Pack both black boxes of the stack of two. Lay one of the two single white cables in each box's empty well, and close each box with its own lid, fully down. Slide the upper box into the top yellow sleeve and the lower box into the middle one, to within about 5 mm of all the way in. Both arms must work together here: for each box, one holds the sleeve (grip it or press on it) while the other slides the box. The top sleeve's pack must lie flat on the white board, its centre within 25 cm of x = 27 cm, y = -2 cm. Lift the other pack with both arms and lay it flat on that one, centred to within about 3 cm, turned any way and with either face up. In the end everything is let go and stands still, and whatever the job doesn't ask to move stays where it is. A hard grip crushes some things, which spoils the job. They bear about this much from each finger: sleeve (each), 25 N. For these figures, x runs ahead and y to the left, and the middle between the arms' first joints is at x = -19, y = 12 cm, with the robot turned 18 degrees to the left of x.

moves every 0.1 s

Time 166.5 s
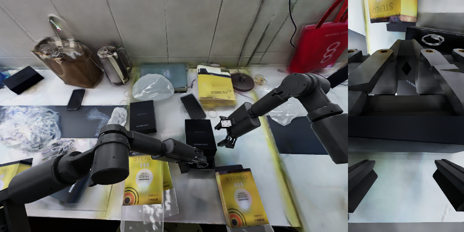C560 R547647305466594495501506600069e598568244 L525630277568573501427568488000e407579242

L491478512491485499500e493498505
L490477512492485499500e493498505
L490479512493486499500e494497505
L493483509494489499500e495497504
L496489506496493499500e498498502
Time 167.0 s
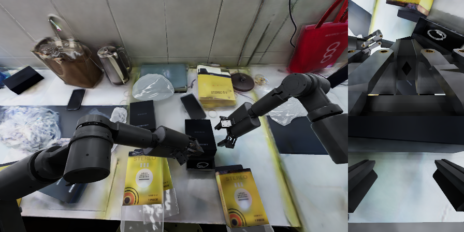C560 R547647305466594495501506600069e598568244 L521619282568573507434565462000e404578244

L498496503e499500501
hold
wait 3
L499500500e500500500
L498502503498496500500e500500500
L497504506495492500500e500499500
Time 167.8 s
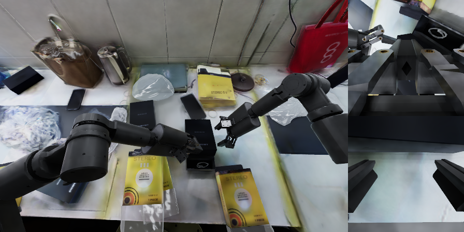C560 R547647305466594495501506600069e598568244 L520619284568573509437564456000e404578244

L495506509493489501500e500499501
L493507512491486501500e500499501
L491507514489483500500e499500500
L490509515488481499500e498501500
L489510516488480499500e498501500
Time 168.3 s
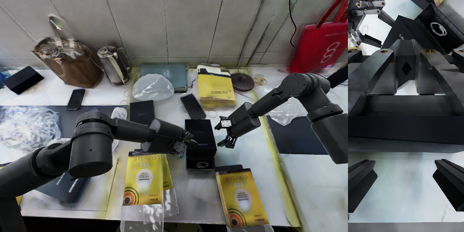C560 R547647305466594495501506600069e598568244 L516623290564575514455552427000e403578244

L488510517487479499500e499500500
L488510518487478499500e500500500
L488510517488477499500e499500500
L487510516488478499500e498500500
L488509516489479498500e499500500
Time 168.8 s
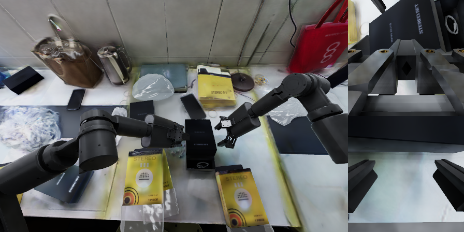C560 R547647305466594495501506600069e598568244 L510629299558579520492531405000e403578244

L488508515490480498500e498501500
L489507513491482498500e499501500
L490507511492484498500e499501500
L492506509494487498500e499500500
L494504506496491499500e499500500
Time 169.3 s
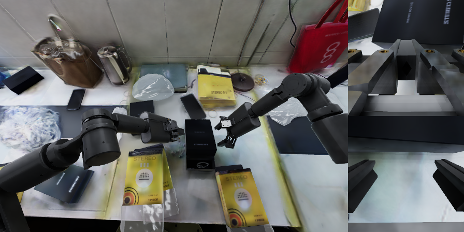C560 R547647305466594495501506600069e598568244 L506632305554580525522516404000e402578244

L496502504497495499500e500500500
L499501502e500500500
hold
hold
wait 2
L500506500
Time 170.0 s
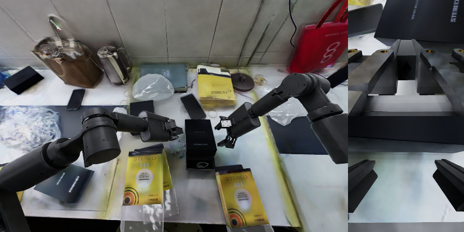C560 R547647305466594495501506600069e598568244 L505633307554580526525514404000e402578244

L500511500
L500514500
R500500499 L500515500
L500515499
L500514499
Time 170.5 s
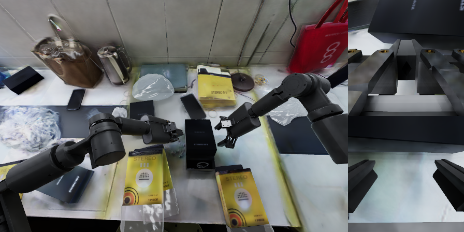C560 R547647305466594495501506600069e598568244 L505640307554580526526513404000e402580243

R500501500 L500514500
L500513500
R497500499 L503507500
R493500499 L507502500
R492501500 L508500500
